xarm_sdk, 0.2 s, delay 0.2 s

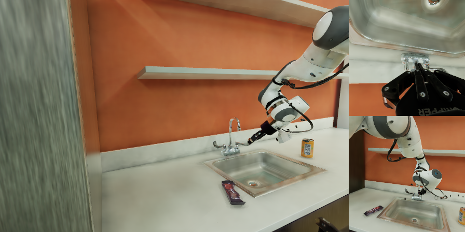R 682 -301 95, 66 24 -71, -33 94 1, 0. Camera -54 463 398, 92 -36 -14, -37 -93 -3
arm.set_servo_cartesian([681.6, -300.5, 94.6, 179.1, 44.5, -161.1])
arm.set_gripper_position(2)

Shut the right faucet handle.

arm.set_servo_cartesian([719.4, -354.2, 89.2, 179.9, 45.6, -166.8])
arm.set_gripper_position(0)
